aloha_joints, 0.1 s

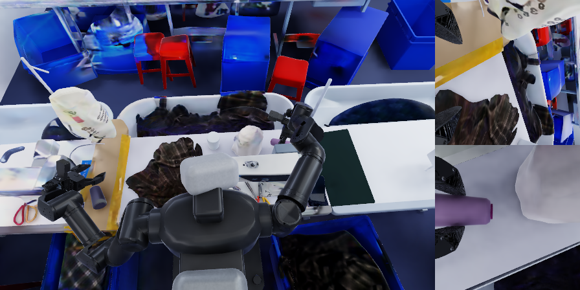R joints 86 -145 -38 -46 -61 12 57, 537 -402 58, -3 16 -99, 91 -39 -9, 45. L joints 9 31 53 -101 -7 35 -87, 373 551 199, 71 -41 -57, -48 -88 3, 92. Camera -188 -27 1308, 51 -1 -86, -5 -100 -2
[0.150, 0.533, 0.919, -1.768, -0.128, 0.610, -1.522, 1.00, 1.493, -2.529, -0.659, -0.806, -1.072, 0.210, 0.996, 0.49]

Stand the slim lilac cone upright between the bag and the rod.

[0.150, 0.533, 0.919, -1.768, -0.128, 0.610, -1.522, 1.00, 1.484, -2.517, -0.645, -0.788, -1.047, 0.183, 1.018, 0.37]
